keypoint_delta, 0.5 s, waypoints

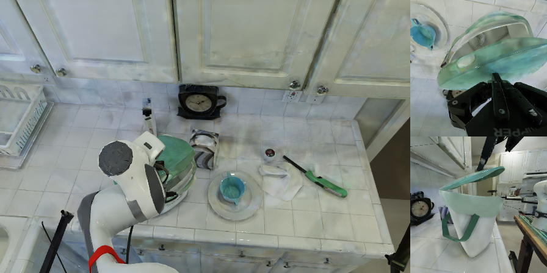R -179 812 461, -1 90 44, -100 3 -7, 0. Camera 1136, 0 81 58, 100 0 0

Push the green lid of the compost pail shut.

R505582489498504494489503491
